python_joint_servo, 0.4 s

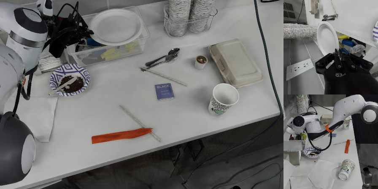R joints -14 51 10 -66 -69 127 7, 829 -254 126, 31 -72 -62, -24 57 -78, 11. Camera 118 -326 804, 51 -10 -85, -17 -99 2
arm.servo_j([-0.251, 0.891, 0.173, -1.149, -1.201, 2.218, 0.116])
arm.gripper.move(0.011)

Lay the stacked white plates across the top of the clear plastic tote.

arm.servo_j([-0.251, 0.882, 0.174, -1.165, -1.200, 2.221, 0.120])
arm.gripper.move(0.028)
